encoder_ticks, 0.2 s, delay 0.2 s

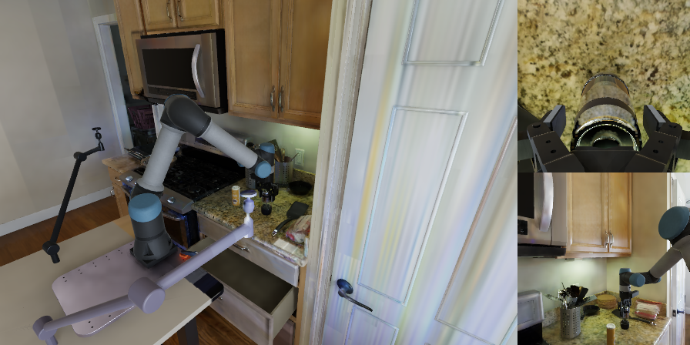R joints -207 -62 103 -131 -90 153, 591 -146 99, 0 0 -100, -1 100 0, 72. Camera -402 -888 790, 71 57 -40, 63 -78 0
-303,1339,3224,558,1025,3788,72

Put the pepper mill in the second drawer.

-302,1338,3225,557,1025,3792,30
